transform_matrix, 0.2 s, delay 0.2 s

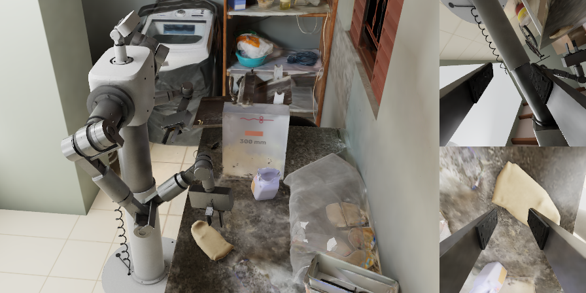R 387 -242 128, 13 -1 -99, -97 20 -13, 44. L 75 339 123, -19 -92 -36, 80 -35 48, 55. Camera 537 -1562 1411, -8 82 -56, 99 10 0
right matrix: -0.195 -0.971 0.134 0.387 -0.981 0.196 -0.011 -0.242 -0.016 -0.134 -0.991 0.128; gripper: 0.044
left matrix: 0.569 0.801 -0.186 0.075 0.195 -0.351 -0.916 0.339 -0.799 0.485 -0.356 0.123; gripper: 0.055

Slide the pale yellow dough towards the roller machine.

right matrix: -0.602 -0.793 0.091 0.345 -0.794 0.607 0.039 -0.311 -0.086 -0.049 -0.995 0.096; gripper: 0.045
left matrix: 0.567 0.803 -0.181 0.076 0.205 -0.351 -0.914 0.342 -0.797 0.481 -0.364 0.123
